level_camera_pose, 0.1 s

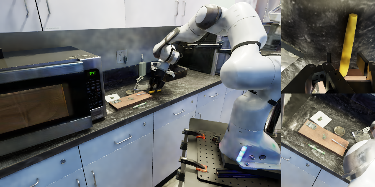R 88 477 1105, -36 89 -29, 63 0 -78, 48. Camera 496, 0 41 91, 100 1 0
R522619526464589471563500422048

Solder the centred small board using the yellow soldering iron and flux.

R523619526465589471563499422007
